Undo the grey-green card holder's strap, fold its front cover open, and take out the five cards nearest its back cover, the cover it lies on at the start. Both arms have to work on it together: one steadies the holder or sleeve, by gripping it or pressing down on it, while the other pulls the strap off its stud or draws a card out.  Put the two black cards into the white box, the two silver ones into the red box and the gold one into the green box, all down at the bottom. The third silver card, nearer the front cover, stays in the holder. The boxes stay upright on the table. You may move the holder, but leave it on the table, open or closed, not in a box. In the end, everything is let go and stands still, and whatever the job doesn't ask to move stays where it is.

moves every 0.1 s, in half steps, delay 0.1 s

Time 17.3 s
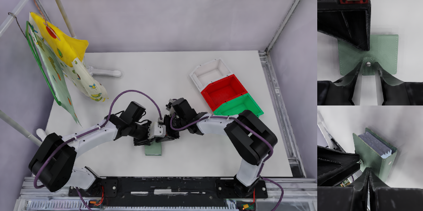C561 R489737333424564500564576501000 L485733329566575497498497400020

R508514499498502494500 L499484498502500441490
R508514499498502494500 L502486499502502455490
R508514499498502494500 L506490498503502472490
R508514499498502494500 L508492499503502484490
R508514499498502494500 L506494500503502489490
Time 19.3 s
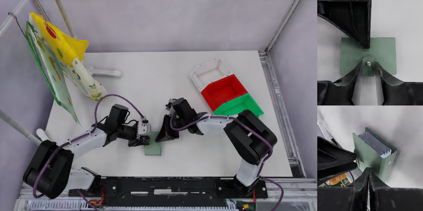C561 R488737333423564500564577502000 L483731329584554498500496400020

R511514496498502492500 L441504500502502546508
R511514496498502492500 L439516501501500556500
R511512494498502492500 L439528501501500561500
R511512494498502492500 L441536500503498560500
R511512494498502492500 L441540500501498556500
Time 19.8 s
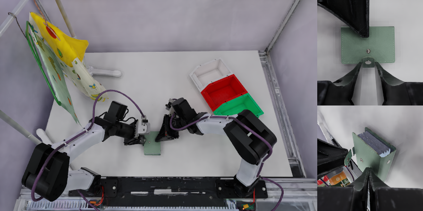C561 R488737333423564500564577502000 L478730330576565496497497400020

R511512496498502492500 L441544500501496548500
R511512494498502492500 L439546501499496542500
R511512494498502492500 L437550499499496542500
R511512494498502492500 L435556500499496542500
R511514494498502492500 L433558501499494542500
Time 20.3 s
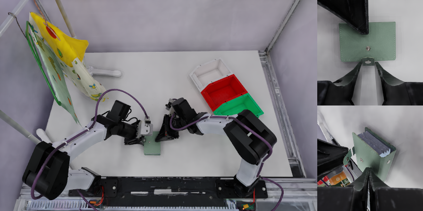C561 R488737333423564500564577502000 L477732330570572496497498400020

R511514494498500492500 L441548498499496536500
R513514494498500492500 L447540498500496532520
R511512494498500492500 L449538498499496530520
R511512494498500492500 L456530495498496526515
R510512497498500492500 L471516488497500516500
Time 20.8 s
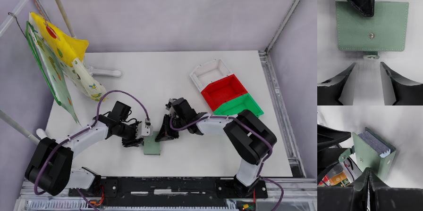C561 R488737333423564500564577502000 L471737331561579499500499400039

R510512497498500494500 L481510485495502512500
R510512497498500494500 L482510483495504510500
R510510497498500494500 L484508482494504508500
R510512497498500494500 L488506481494502506500
R510512497498500492500 L491504484493502504500
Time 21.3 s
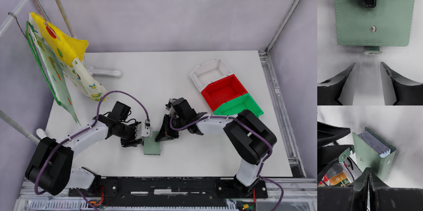C561 R488737333423564500564577502000 L469739331557582500500500400040

R510512497498500494500 L494502489
R510510497498500494500 L498500494
R510510497498500494500
R510512497498500494500 L503498503
R510512497498500494500 L503498503
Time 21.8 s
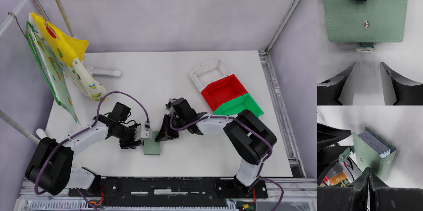C561 R488737333423564500564577502000 L468739329555583497499497400040

R510512497498500494500 L504498505
R510510497498500494500 L504498505
R510512497498500494500 L503498503
R510512497498500494500 L503498503
R510512497498500492500 L503498503
R509510495498500494500 L503498503
R510510497498500494500 L503498503
R510512497498500494500 L505498503
R510512497498500494500 L505498503
R510512497498500494500 L505498503
R510512497498500494500 L507460502502500499460
R510512497498500494500 L509424501502500499460
R510512497498500494500 L530400501502500499474
R510510497498500494500 L550390499
R510510497498500494500 L565434487
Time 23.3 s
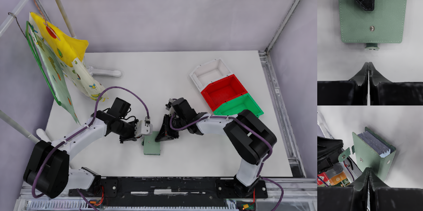C561 R488737333423564500564577502000 L471730332557582499498500400000

R510510497498500494500 L566478483493496504500
R510512497498500494500 L534522487492492507500
R510512497498500494500 L508544499496490508500
R510512497498500494500 L473544507500490506500
R510510497498500494500 L447552505501492508500
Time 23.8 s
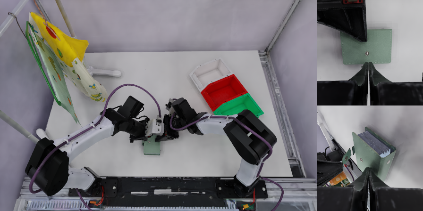C561 R488737333423564500564577502000 L482726329559580495495497400000

R509510495498500494500 L442548504500492513500
R510512497498500494500 L427556502502492520500
R510510497498500494500 L421566502502492527500
R510510497498500494500 L415572502503492528500
R510510497498500494500 L412574501502490533500
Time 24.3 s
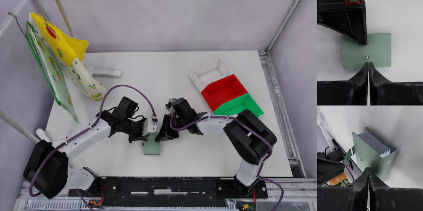C561 R488737333423564500564577502000 L482726329569573494494497400000

R509510495498500494500 L410582502502490539500
R510512497498500494500 L408588502501488544500
R510510497498500494500 L406592503500488546500
R510510497498500494500 L402598502501486548500
R509510495498500494500 L400600503501484550500
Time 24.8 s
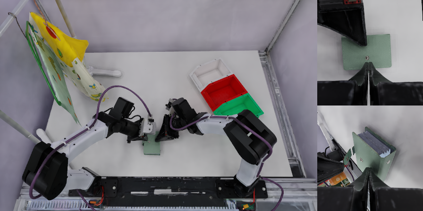C561 R488737333423564500564577502000 L482725329573567492491498400000

R510510497498500494500 L396602502502484552500
R510512497498500494500 L396602502501482556500
R510510497498500494500 L396600504499480557500
R510510497498500494500 L394600505500480559500
R510510497498500494500 L394600503499480561500
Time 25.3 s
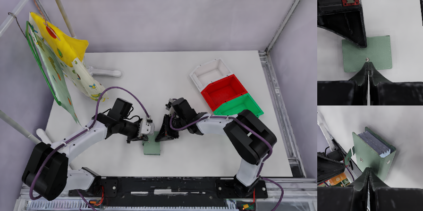C561 R488737333423564500564577502000 L482725329576564492490500401000

R509510495498500494500 L394600503499480561500
R509512495498500494500 L394598503499480561500
R510510497498500494500 L394600503499480561500
R510510497498500494500 L394600503499480561500
R510510497498500494500 L394598505499480561500
R509512495498500494500 L394598503499480561500
R509510495498500494500 L394598503499480561500
R510510497498500494500 L394598505499480561500
R509512495498500494500 L394598505501480561500
R510510497498500494500 L500500500500500500500
R509512495498500494500
R510510497498500494500 L496504499
R510510497498500494500 L490510501500498506500
R510510497498500494500 L490510501500498506500
R509510495498500494500 L490506501498494513538
R510510497498500494500 L489504504498490520538
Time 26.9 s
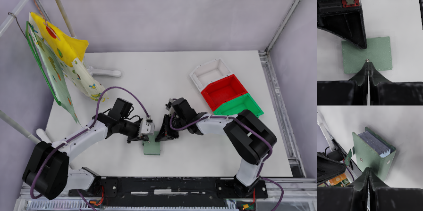C561 R488737333423564500564577502000 L483726329577563491489500401003

R510510497498500494500 L487500504497486528532
R510510497498500494500 L491492505497484528500
R510510497498500494500 L491494505498486526500
R510510497498500494500 L486504502499486521500
R510510497498500494500 L481512500497488518500
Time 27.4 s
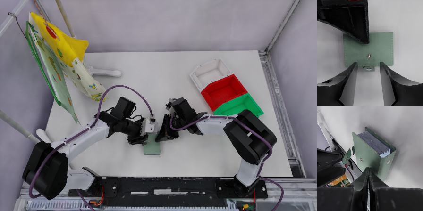C561 R488737333423564500564577502000 L481726330569572495495498400038

R510510497498500494500 L485512500499488515500
R509510495498500494500 L487514498499490515500
R509510495498500494500 L486516496499492515500
R509510495498500494500 L487514494498494513500
R510510497498500494500 L489512493497494509500
